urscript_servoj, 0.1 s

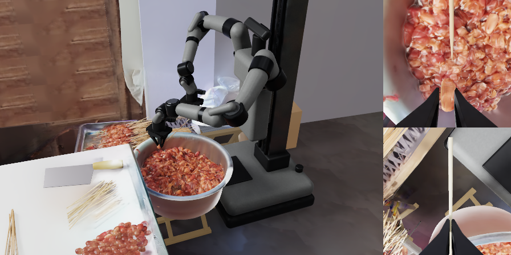R joints -71 69 -91 -129 -85 -58 -28, 230 -171 459, 0 0 -100, -66 75 0, 2. L joints -56 29 -66 -97 -29 6 -81, 448 14 459, 0 0 -100, -64 77 0, 16. Camera 825 1505 1601, -28 -78 -56, -94 33 0
servoj([-1.2443, 1.2079, -1.5859, -2.2576, -1.4892, -1.0208, -0.4968]) # right
rq_move(250) # right
servoj([-0.9782, 0.5030, -1.1440, -1.6943, -0.5029, 0.1114, -1.4086]) # left
rq_move(210) # left

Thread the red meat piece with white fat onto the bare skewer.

rq_move(255) # right
servoj([-0.9815, 0.5130, -1.1541, -1.7107, -0.4990, 0.1297, -1.4063]) # left
rq_move(216) # left
